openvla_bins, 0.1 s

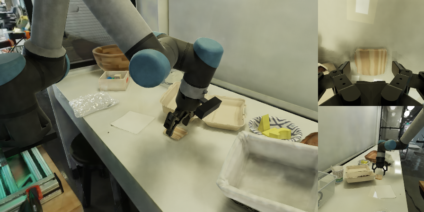R 61 72 713, -21 74 64, -69 35 -63, 77. Camera 417, -3 -89 -45

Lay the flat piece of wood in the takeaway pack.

128 129 129 128 128 128 231
